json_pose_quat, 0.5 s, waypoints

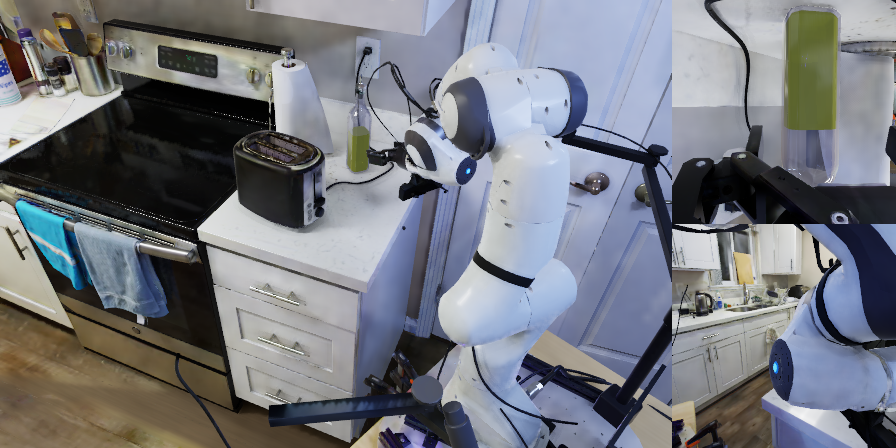R 586 -322 129, 93 -21 -32, 22 98 0, 88. Camera -222 630 863, 56 -54 -63, -69 -73 1
{"arm": {"position": [0.586, -0.322, 0.129], "rotation": [0.580, 0.087, 0.808, -0.065], "gripper": 0.088}}

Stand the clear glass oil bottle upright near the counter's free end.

{"arm": {"position": [0.686, -0.343, 0.107], "rotation": [0.581, 0.085, 0.807, -0.064]}}
